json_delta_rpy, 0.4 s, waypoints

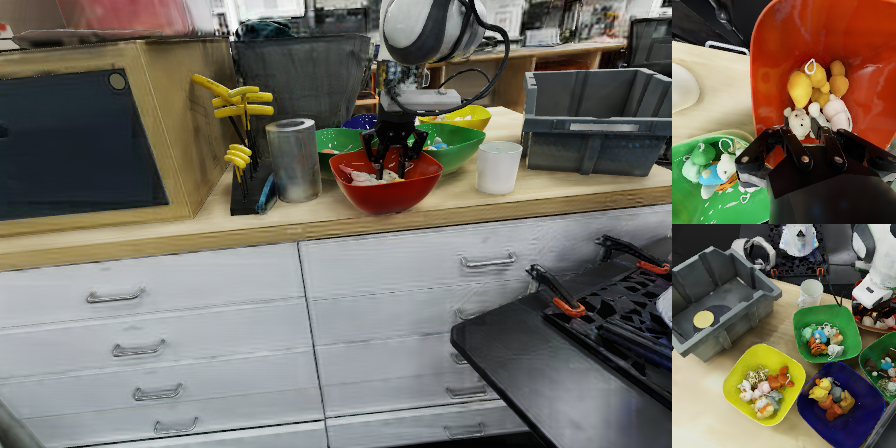R 488 210 42, 2 10 -100, 21 97 10, 43. Camera -97 579 312, 81 -33 -48, -41 -91 -8

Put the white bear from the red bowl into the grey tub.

{"arm": {"position": {"x": 0.1, "y": -2.0, "z": -7.6}, "rotation": {"roll": -0.6, "pitch": -0.2, "yaw": 0.3}}}
